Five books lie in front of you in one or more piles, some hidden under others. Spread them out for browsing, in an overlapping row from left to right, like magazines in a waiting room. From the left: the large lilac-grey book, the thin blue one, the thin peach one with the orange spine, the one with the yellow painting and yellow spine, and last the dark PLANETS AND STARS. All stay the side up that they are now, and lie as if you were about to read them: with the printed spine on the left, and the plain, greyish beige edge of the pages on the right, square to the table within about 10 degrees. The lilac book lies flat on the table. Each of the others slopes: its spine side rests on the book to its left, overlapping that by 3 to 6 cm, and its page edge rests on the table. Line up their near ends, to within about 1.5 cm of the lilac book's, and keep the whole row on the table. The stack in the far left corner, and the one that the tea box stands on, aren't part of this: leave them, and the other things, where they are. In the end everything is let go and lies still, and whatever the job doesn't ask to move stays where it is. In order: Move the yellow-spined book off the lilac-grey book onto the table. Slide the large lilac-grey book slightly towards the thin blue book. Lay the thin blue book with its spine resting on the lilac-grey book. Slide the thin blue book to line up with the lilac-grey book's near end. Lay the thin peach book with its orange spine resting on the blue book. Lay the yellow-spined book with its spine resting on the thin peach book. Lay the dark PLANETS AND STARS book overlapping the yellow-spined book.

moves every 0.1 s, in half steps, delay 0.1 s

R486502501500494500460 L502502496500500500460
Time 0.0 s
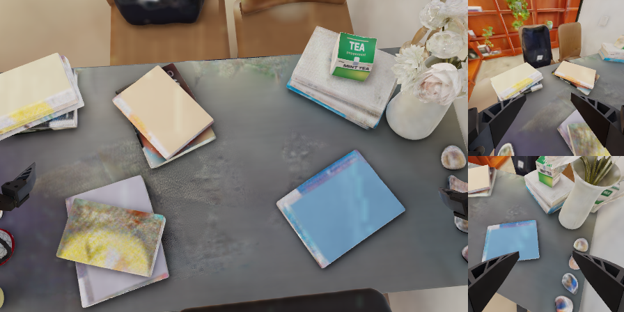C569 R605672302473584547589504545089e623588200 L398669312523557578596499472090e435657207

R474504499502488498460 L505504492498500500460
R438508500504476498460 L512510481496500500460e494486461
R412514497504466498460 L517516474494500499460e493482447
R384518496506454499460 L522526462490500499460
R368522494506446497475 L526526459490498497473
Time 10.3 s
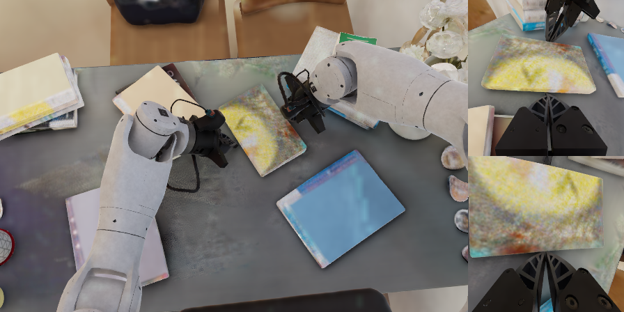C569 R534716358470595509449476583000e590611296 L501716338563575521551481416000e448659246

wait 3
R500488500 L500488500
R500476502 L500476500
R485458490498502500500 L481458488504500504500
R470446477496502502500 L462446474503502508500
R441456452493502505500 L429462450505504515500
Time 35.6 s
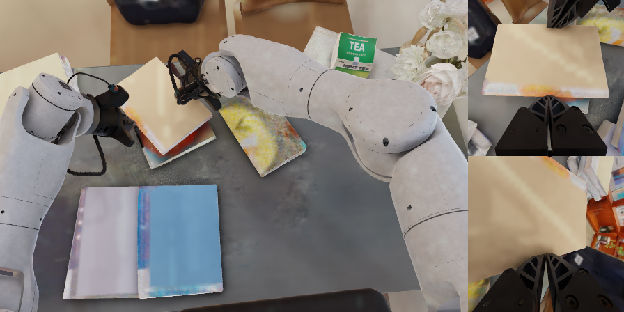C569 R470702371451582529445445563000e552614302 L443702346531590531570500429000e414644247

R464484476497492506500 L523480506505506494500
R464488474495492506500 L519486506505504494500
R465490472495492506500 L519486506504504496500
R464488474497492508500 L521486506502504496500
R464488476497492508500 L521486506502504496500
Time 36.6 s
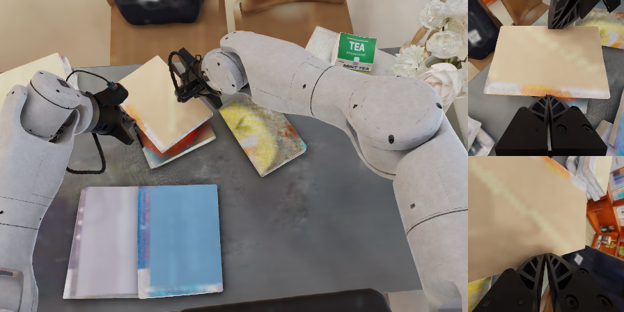C569 R471702371451582529445445563000e555613303 L443701346532590531570500428000e413644246

R473492447495496508500 L533488489502510496500
R492494421493500509500 L546490467502516496500
R504494400491502513500 L554492447502520496500
R516498381488504515500 L562496428502524496500
R523496372488508515500 L567496420500526496500
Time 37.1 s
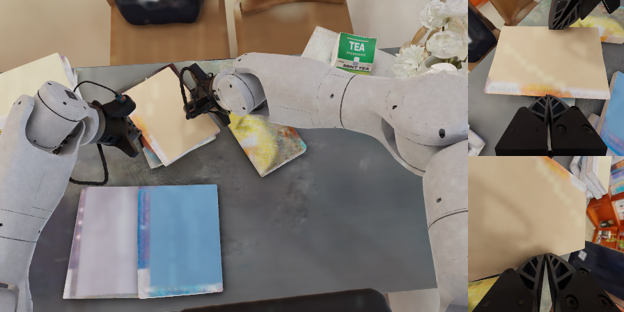C569 R479703358450581532453444568000e570612302 L449702336533590527562501421000e411644241

R526500364488508517500 L567498416500528496500
R528502362488508517500 L567500414500528498500
R528504362488508517500 L567500414498526498500
R528502364488508517500 L565500414500526498500e498504460
R526500364490510517500 L565500414500528498500e500504460
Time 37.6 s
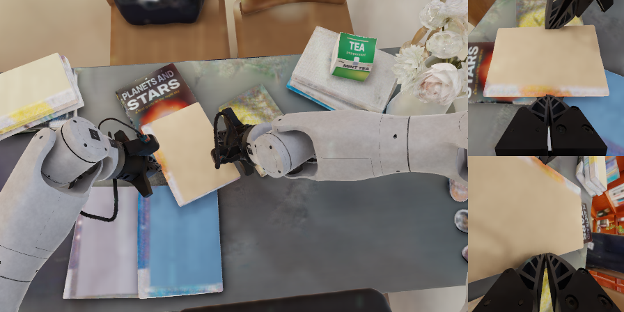C569 R494706332449578537470444577000e593615293 L461704315536591519544501410000e408643230

R528500368490510517500 L567500414498526498500
R528500368490508519500 L569500415498526498500
R528498370492510519500 L569498413500526496500
R525496372494510519500 L569498413500526496500
R525496372494510519500 L570498411500528498500
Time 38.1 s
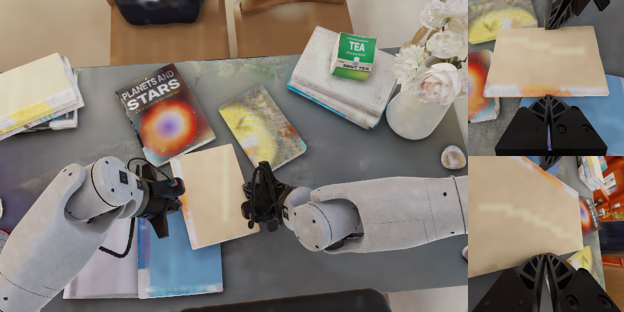C569 R509709305447573543488444582000e609620278 L474706294537592510526500403000e406642222

R520500383494510517500 L567502416500526498500
R517504393494510517500 L564506422498524496500
R500510426496504516500 L550516445499516494500
R487514454497500512500 L538522466499510494500e520516482
R480508482499498510500 L524516482499506494500e520518484
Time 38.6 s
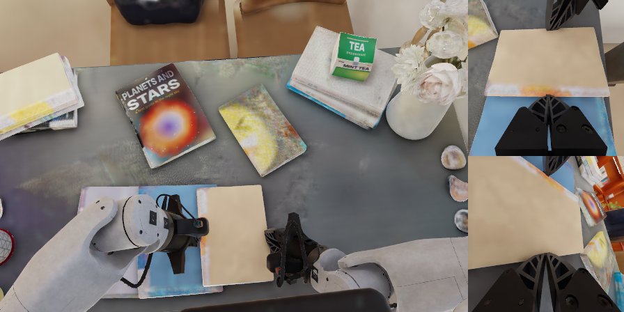C569 R519716285447571546499445584000e616623267 L482711281536593505511501401000e406642218

R479504490499496510500 L519510490499504494500
R488500497501496510500 L506504497
R500502500501496508500 L496502498
R510500501 L488496497
R522500504 L478496496
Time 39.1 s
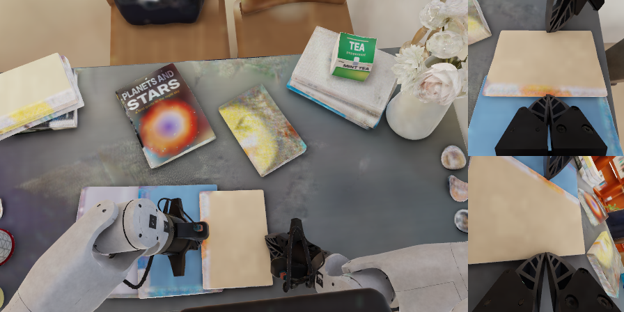C569 R519718284443569545500445584000e616624266 L482712280539592504509500400000e408643216

R517500506 L484498498
R507500509 L494500497
R499498508
R499498508
R499498508
R499498508
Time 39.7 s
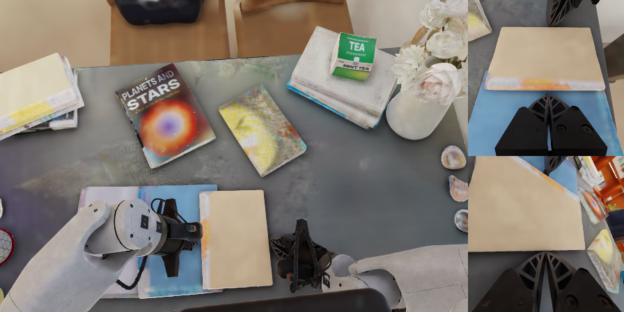C569 R522718284443569545500445584000e617622265 L479712280539592504509500400000e406641215

R499498506
hold
hold
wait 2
R500486500 L500492500
R500474500 L500486500
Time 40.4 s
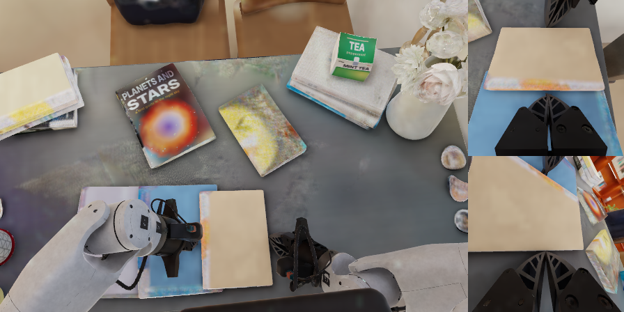C569 R522717284443569545500445584000e618620265 L480711280539592504509500400000e407642215

R504452523496498496500 L506476519500496498500
R507436545493494491500 L512468537501492494500
R512444594491488487500 L525472573505484488500
R519466625488484481500 L532482598505478486500
R523476649492484477500 L539488609506476484500
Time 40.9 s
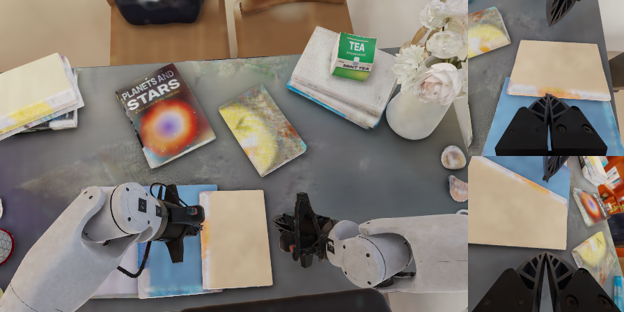C569 R525707299448579532486455588000e619611268 L484706292545589509519500402000e411646220

R521482647490482477500 L541488613508476485500
R521486647488482477500 L539490611506476484500
R521486649488482477500 L539488611506478484500
R519488645488482477500 L539488611506478484500e575536548
R519488645488484477500 L541488609506476484500e580532546
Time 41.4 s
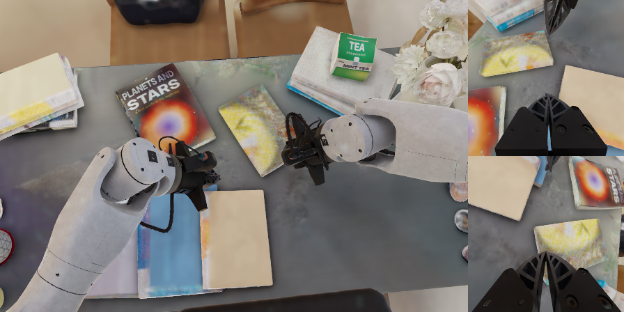C569 R530704334462592511461473588000e608604285 L493704320552582524539502408000e425655232

R517490626490486479500 L541490593504480484500
R514490612492488483500 L534490582503484486500
R510496575493492489500 L522492559503488492500
R507496549497496492500 L514494536503492494500
R502500518 L506498517
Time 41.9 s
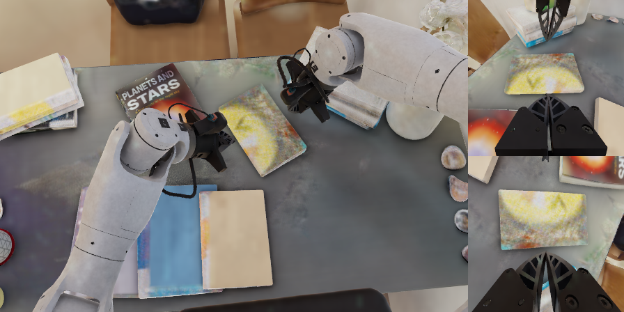C569 R534702358475597500449486585000e590603298 L500703337556576534552500414000e437659240

R497502506 L502498504
L502498502
hold
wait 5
R500514498 L502514500
R500526498 L502526500
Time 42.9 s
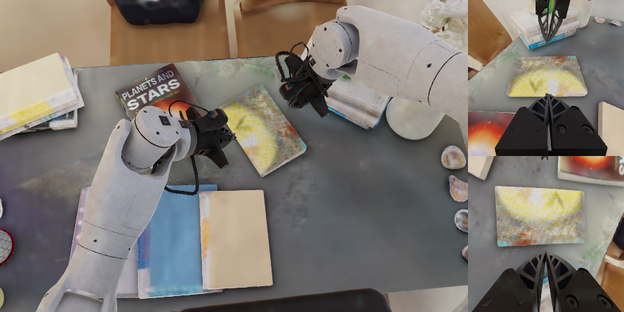C569 R534703359475597501449486585000e587605299 L500703338556575535552500415000e439659240

R499556494 L506552499
R497576494 L510574497
R499566492 L509564493
R500544496 L507542495
R492520495 L512518503
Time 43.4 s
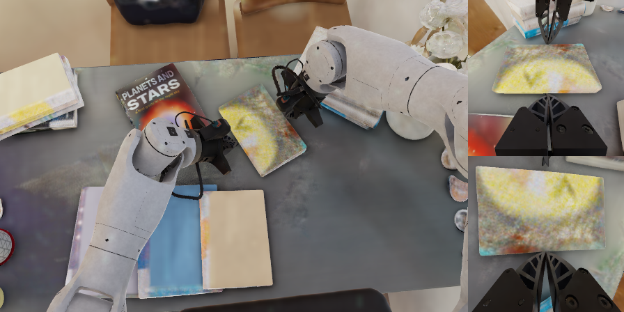C569 R533716358475597500449487585000e583610300 L502716339556575535552500415000e443660240

R485510488 L517506506
R472502483 L521492510
R464502478 L523490506
R464490480 L523478506
R458478478499496506500 L527464507
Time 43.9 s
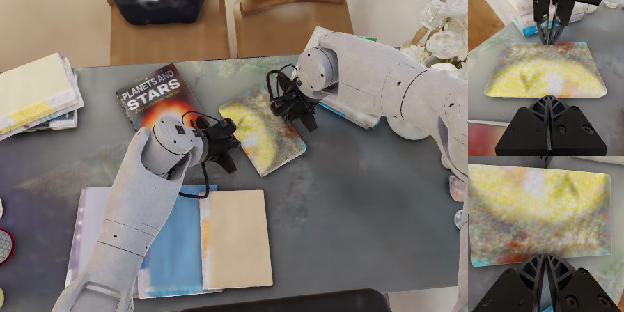C569 R531717357478598502451487586000e583610300 L504717339554577534554499416000e444660242

R460452480497494506500 L528438505504504496500
R464432482497494508500 L528414505505506494500
R461440484497494510500 L525422509507506495500
R462460482497494508500 L523440508509504495500e508500505
R460480478495494508500 L522460504507504495500e512502501
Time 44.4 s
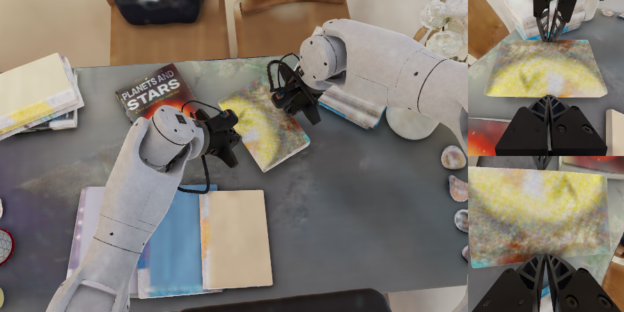C569 R531706357479598503451487586000e586605300 L504707339553578533554500416000e443660243

R462490480495494508500 L526470503505504492500
R464494478495494508500 L526476503505504494500
R464494480497494508500 L526476503505504494500
R464494480497494508500 L526476503505504494500
R462494480495494508500 L526476503505506494500
R462494480495494508500 L526476503505506494500
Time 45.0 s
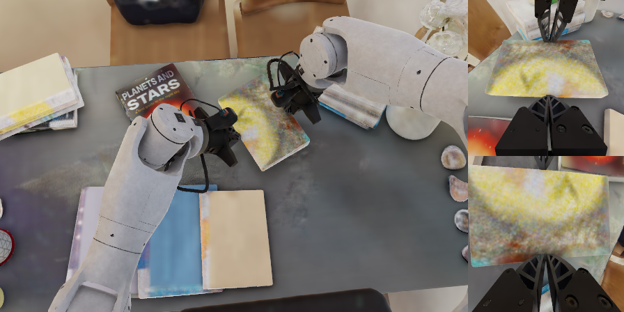C569 R531705357479598503451487586000e587604299 L504706339553578533554500416000e444660242

R462494482497494508500 L526476505505504494500
R462494482497494508500 L526476505505504494500
R462494480497494508500 L526476503505504494500
R463494468495496510500 L527476493505506494500
R464496456495498510500 L528476483505510494500
R470496424495502514500 L529478455502516496500
R474496401492506515500 L529480433502520498500
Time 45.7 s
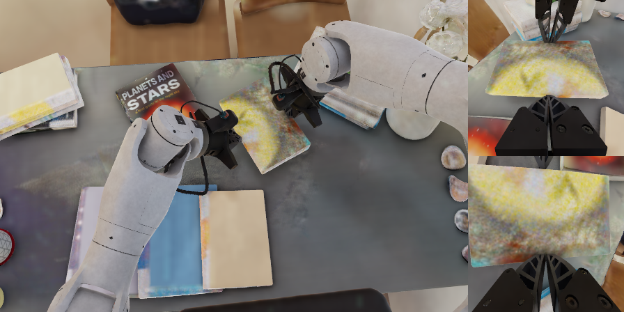C569 R532706352477597504455486588000e592604296 L504706335554578531551500414000e442660240

R479498377490510517500 L531482413500522500500
R478500365490512519500 L530486403500524500500
R483504353490512519500 L531486397500526500500e483502446
R483502351490512519500 L529486394500526500500e485500446
R483500353490512519500 L531486395500524500500
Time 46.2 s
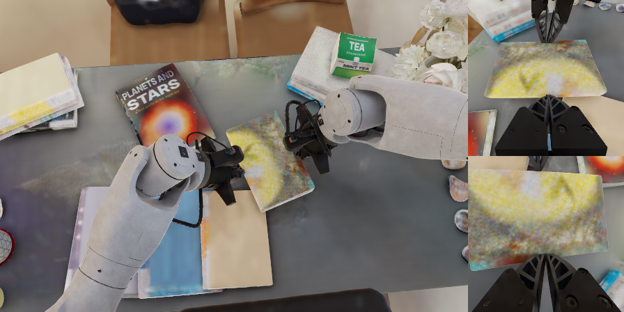C569 R536707325469595506473485595000e610604283 L506705312554581520535500406000e435659229

R481498355492512521500 L529490394500526502500
R479496355492512521500 L529490392498526500500
R479494357492512519500 L529490392498526500500
R475498371494510519500 L528498400498524500500
R474504383494508519500 L528504408498522500500
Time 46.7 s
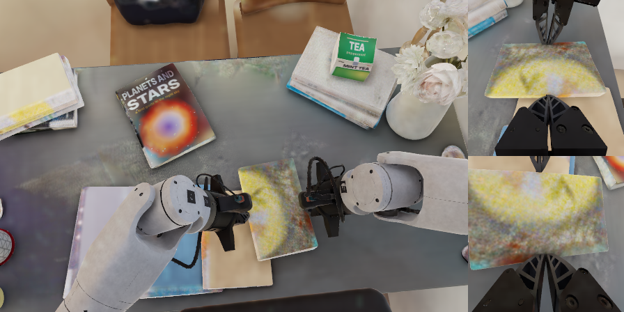C569 R540711295462592510491485598000e622605267 L508706289552585509517500401000e428657220

R470510420494502516500 L525512438500514498500
R469514453497498514500 L522518466500508496500
R468508479499496512500 L516514482498506496500
R471504485499494510500 L515510488498504496500
R484500494499494510500 L507504493499504494500e507502489
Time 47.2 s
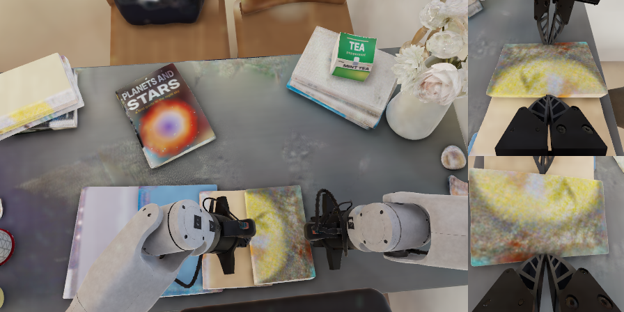C569 R540717286459590510494487599000e625606262 L509711282551586507512501401000e426655215

R499500494499496508500 L499500494499504494500
R510498497499498506500 L488496495
R522500500 L479494494
R520502504 L482496496
R508500505 L492500495
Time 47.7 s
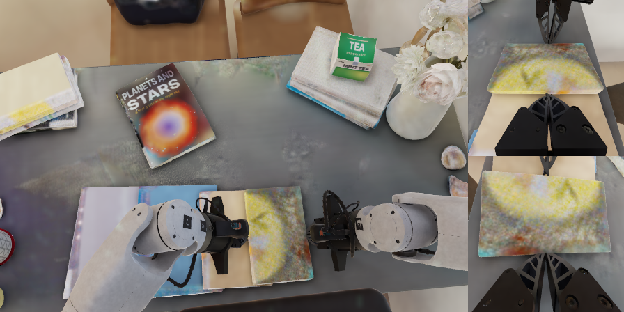C569 R543717285454589508493488599000e625606260 L506711282554584506510500401000e425655213

R502498504 L500500496
R500498504 L500500498
R500498504
R500498504
R500498504
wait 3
R500486502 L500494500
R500472502 L500488500
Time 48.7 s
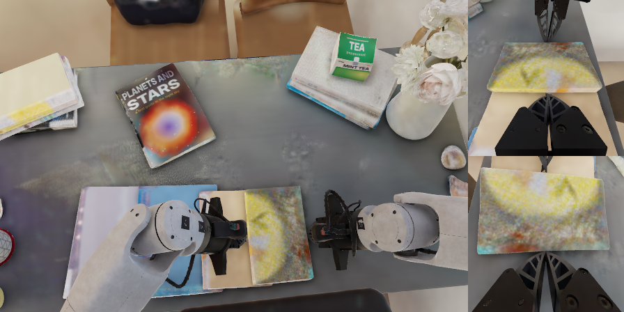C569 R543716285455589508493487599000e625605260 L506710281554584505510500400000e424654213

R481456524504496500500 L480480518500496500500
R465444547508494501500 L460474538500492502500
R437456580512490501500 L431480565502488502500
R421476600514486499500 L415486584504486502500
R414486612516484500500 L402494590502482504500
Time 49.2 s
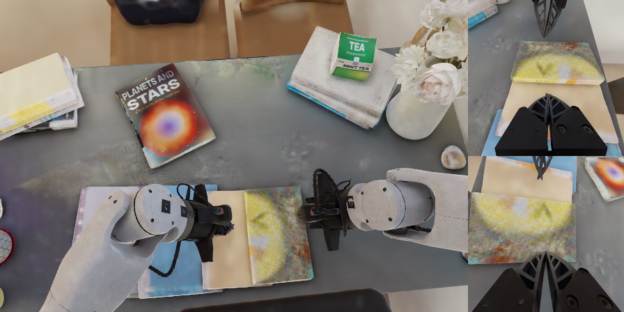C569 R532706300455588512486480597000e621605267 L494706291553584509517500401000e421653217

R414492612514486499500 L406494589502484504500e466482541
R414494612514486499500 L404494591502484504500e463480544
R414494612516486500500 L400494592504484504500
R414494610516486500500 L402492592504484504500
R416494610514486499500 L404494589502484504500
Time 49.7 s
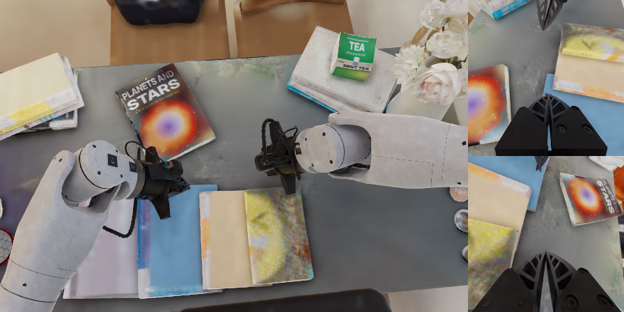C569 R510705328453587518474467591000e602610288 L470705313549586516530501405000e415649227

R416494612514486499500 L406492591502482502500
R416494614516486500500 L406490591502482502500e478474556
R416494612516486500500 L406490591502484502500e478470560
R416494612516488500500 L400490590504484504500
R425494599514490499500 L415490580502486502500
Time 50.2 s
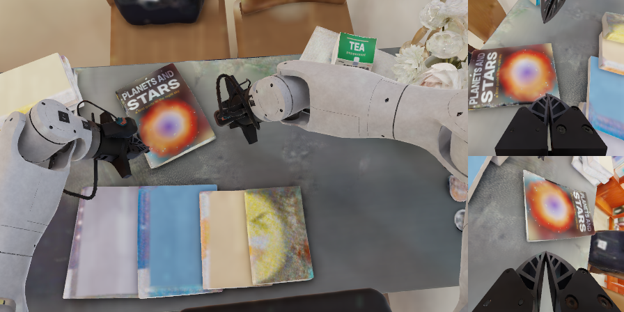C569 R489703357450584523462455581000e579612300 L446704335545586524543503410000e411645239

R437494584510490499500 L430490569502488502500
R458500556506494499500 L454490552502490502500
R474504534504498498500 L472492533502494500500
R489508509 L488498515e491486513
R498510498 L495500506e489488507
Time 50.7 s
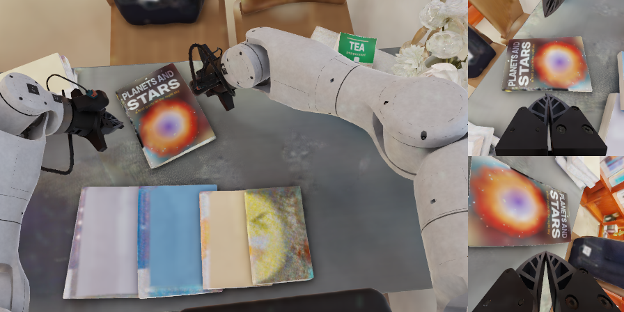C569 R479701371449582526458450576000e562614303 L436702345543586528549504413000e411642248

R501510492 L494500501
R501510492 L498498504
R501510492
R501510492
R501506494
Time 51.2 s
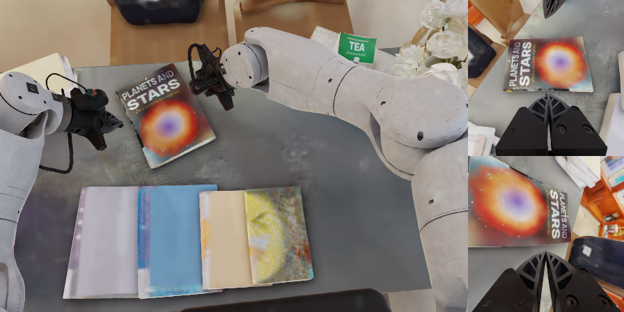C569 R479702371449582526458450576000e561614303 L435702345542586528549504413000e410640248

R500504498
hold
hold
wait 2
R500514498 L500514500
R500526498 L502526500
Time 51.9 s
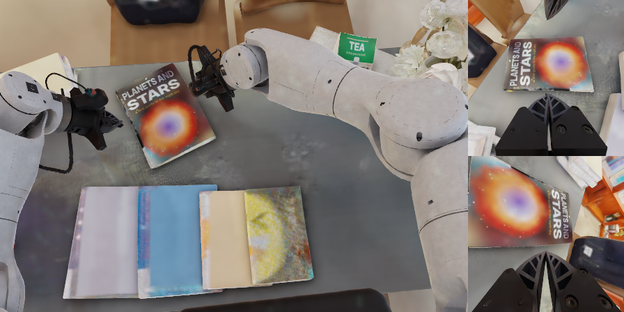C569 R479703371449582525458451576000e559616302 L435703346542586528550504413000e411641249

R498552496 L506554499
R496572496500504500500 L508574499498502500500
R499562494 L509564495
R500540498 L506540501
R492516499 L511516507
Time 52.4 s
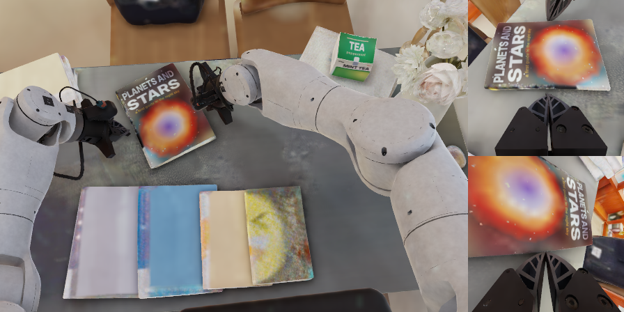C569 R478717369450583526459451577000e554622300 L436716346542586527549503413000e415643251

R483506492 L519504510
R469496485 L525496513
R462494476 L527494511
R460486476 L529484509
R451478469500494504500 L535474512
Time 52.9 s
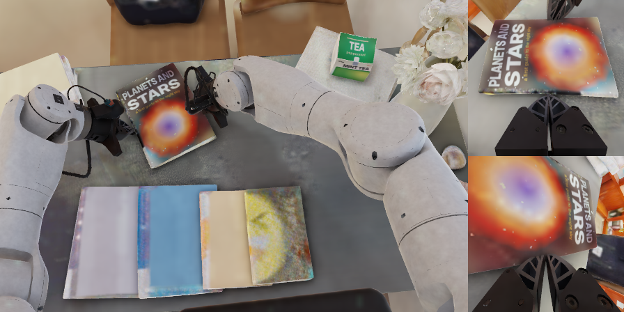C569 R476718368453584529460451578000e553622299 L438717347540588526551503414000e416643252

R455448471499492506500 L535446512504506496500
R455418473497492508500 L531420511505506494500
R452422477497492510500 L529424513507506495500
R450442475497490512500 L527442513507506495500
R455466471497490510500 L529464509505506494500
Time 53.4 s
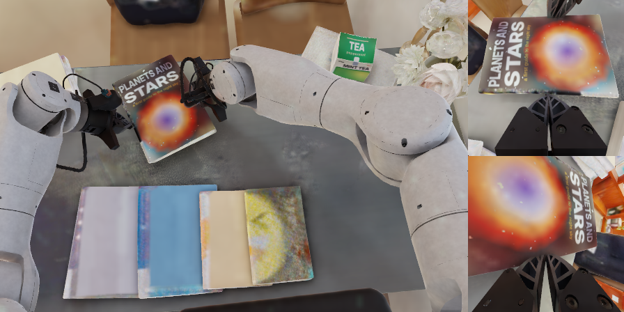C569 R477708368455584529460451577000e557617302 L439707347539589525550503414000e414642251

R455476473497492510500 L529474511507504493500
R453480473497492510500 L529480509505504492500
R453480473497492510500 L529482507505506494500
R453480473497492510500 L530484505505506494500
R453480473497492510500 L529482507505506494500
